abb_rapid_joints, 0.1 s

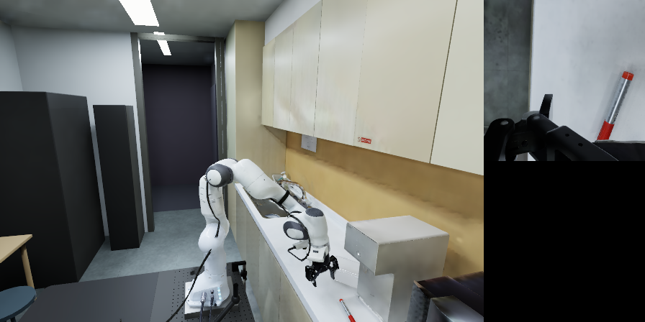R joints -23 -5 -10 -139 11 144 44, 445 -269 118, 19 1 -98, 98 8 19, 88. Camera -98 -1107 863, 20 96 -21, 98 -21 0
MoveAbsJ [-22.7,-4.7,-10.5,-139.0,10.7,144.0,43.5], vmax, fine, tool0;
g_MoveTo 87.6;

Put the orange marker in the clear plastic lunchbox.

MoveAbsJ [-23.9,-0.9,-11.6,-136.3,12.6,146.3,46.6], vmax, fine, tool0;
